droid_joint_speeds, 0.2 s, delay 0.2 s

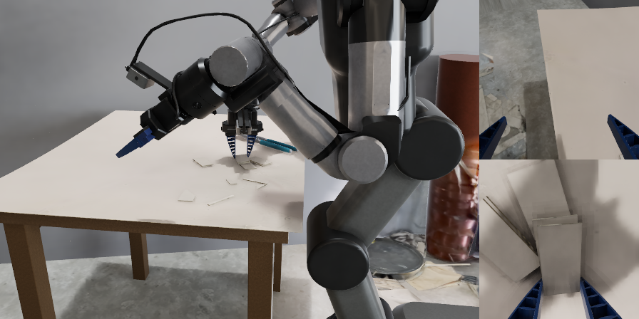R joints -51 -71 77 -111 118 -62 49, 286 -265 8, 1 -1 -100, 98 22 1, 36. L joints -5 10 5 -138 -163 -82 -88, 430 214 196, 78 -13 -61, -15 -99 2, 101. Camera 113 1011 483, 13 -92 -36, -99 -14 0

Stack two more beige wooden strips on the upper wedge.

[-0.16, -0.08, -0.07, -0.11, -0.18, -0.16, -0.06, 0.71, 0.00, 0.00, 0.00, 0.00, 0.00, 0.00, 0.00, 0.00]
